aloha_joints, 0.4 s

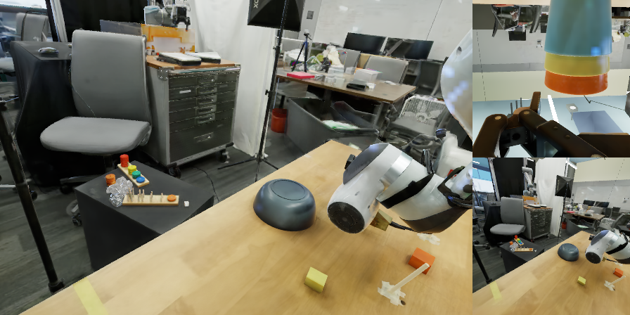R joints 13 58 -24 -102 -92 113 161, 601 -338 126, 17 -99 -2, 99 17 0, 87. Camera 421 425 435, 63 -63 -46, -67 -74 10
[0.220, 1.008, -0.424, -1.785, -1.614, 1.977, 2.802, 1.00]

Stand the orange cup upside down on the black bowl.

[0.156, 1.066, -0.437, -1.698, -1.641, 2.011, 2.791, 1.00]
